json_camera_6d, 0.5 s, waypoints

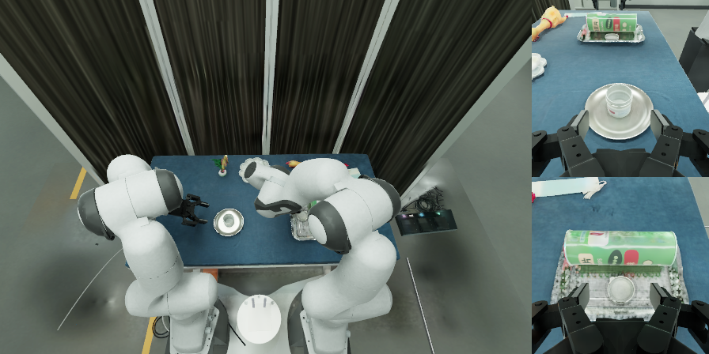R 140 116 1211, 60 43 67, 4 82 -57, 68. L -262 158 1196, 85 28 45, 4 82 -57, 68. Camera 1185, 2 -57 -82
{"right": {"position": [0.140, 0.116, 1.211], "rotation": [0.798, -0.371, -0.475, 0.043, 0.822, -0.569], "gripper": 0.068}, "left": {"position": [-0.262, 0.158, 1.196], "rotation": [0.528, -0.500, -0.686, 0.036, 0.821, -0.570], "gripper": 0.068}}

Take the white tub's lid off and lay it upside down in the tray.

{"done": true}
